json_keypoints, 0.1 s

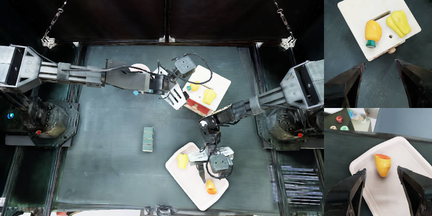R -208 -165 51, -80 -15 -58, -18 98 -1, 48. L 81 -53 165, 27 -55 -79, -84 -54 9, 51. Camera -206 7 778, 35 2 -94, 1 -100 -1
{"right": {"points": [-111.7, -147.3, 120.9, -201.9, -198.6, 51.6, -213.9, -131.7, 51.2]}, "left": {"points": [48.7, 13.3, 259.8, 51.1, -71.7, 167.9, 110.7, -33.4, 161.6]}}

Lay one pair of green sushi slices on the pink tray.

{"right": {"points": [-105.0, -143.0, 141.6, -195.0, -193.7, 71.7, -207.2, -126.6, 72.0]}, "left": {"points": [-10.7, 35.5, 257.5, -2.2, -41.1, 158.4, 50.1, 11.1, 150.4]}}
